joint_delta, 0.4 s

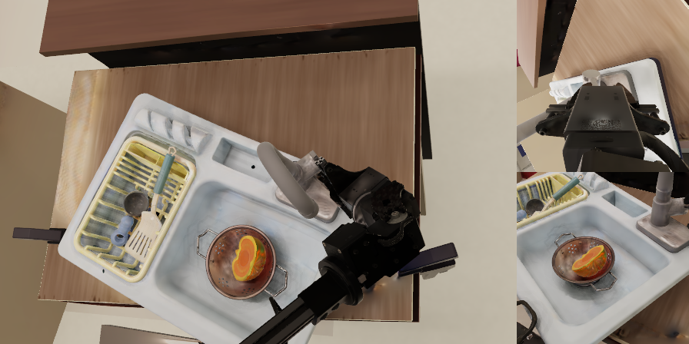R joints -46 8 19 49 75 -16, 288 -137 137, 47 52 -71, -56 -44 -70, 24. Camera 138 -258 779, 24 31 -92, 4 -95 -31

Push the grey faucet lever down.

R480529525547498431499
